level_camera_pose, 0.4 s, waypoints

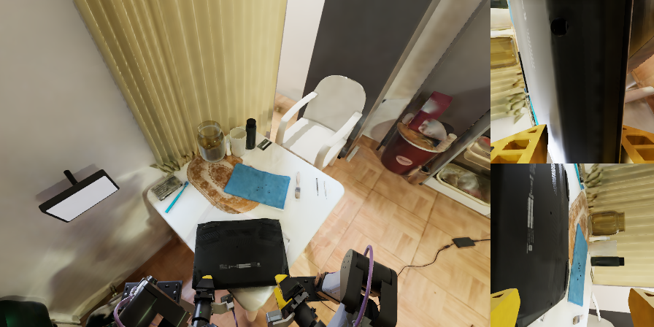R 105 760 112, -60 26 76, -2 -95 31, 70. L -131 870 140, 5 43 90, -1 90 -43, 37. Camera 888, 0 78 63, 100 0 0
R526690278440526576498405531070 L467717285505543590499590457037

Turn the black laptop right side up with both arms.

R526690278440526576499405531072 L468706290511533594506594466007
